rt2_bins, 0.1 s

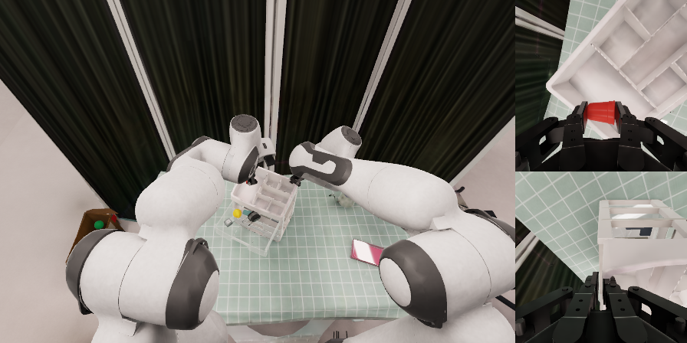R 561 -82 248, 22 37 -90, -88 48 -1, 5. L 558 86 273, 20 -1 -98, -94 -28 -19, 32. Camera -45 71 1073, 62 -2 -79, -3 -100 0

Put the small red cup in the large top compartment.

0 128 128 128 128 128 128 255 131 128 122 129 128 123 255
